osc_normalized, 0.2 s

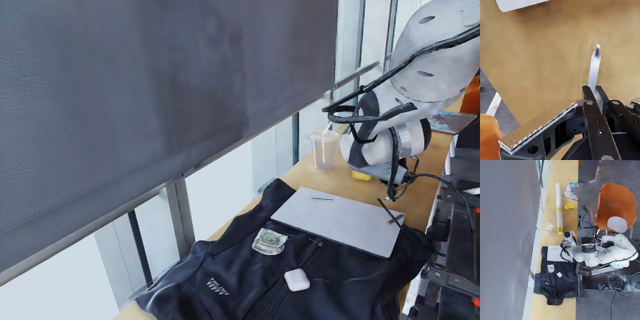R 492 -280 23, -7 -33 -94, 98 -20 0, 6. Camera 338 604 514, 58 -71 -41, -79 -60 -7

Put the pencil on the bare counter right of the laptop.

[0.000, -0.001, 0.003, 0.000, 0.000, 0.000, 1.00]
